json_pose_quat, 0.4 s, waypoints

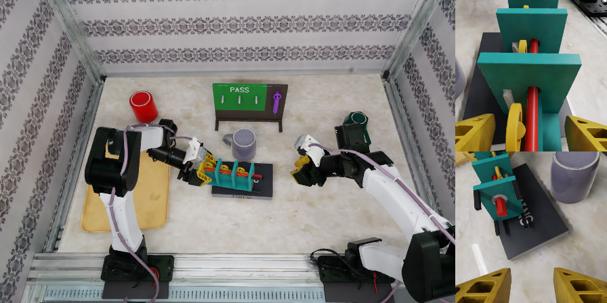R 244 -146 147, 27 70 -66, 88 -46 -13, 31. L 276 105 72, -21 -89 -41, -98 20 7, 52. Camera -185 17 963, 51 3 -86, 1 -100 -3
{"right": {"position": [0.244, -0.146, 0.147], "rotation": [0.263, -0.794, -0.446, -0.319], "gripper": 0.031}, "left": {"position": [0.276, 0.105, 0.072], "rotation": [0.438, 0.547, -0.638, 0.320], "gripper": 0.052}}

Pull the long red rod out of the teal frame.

{"right": {"position": [0.244, -0.103, 0.150], "rotation": [0.291, -0.709, -0.506, -0.395], "gripper": 0.030}, "left": {"position": [0.279, 0.099, 0.097], "rotation": [0.466, 0.529, -0.617, 0.351], "gripper": 0.037}}
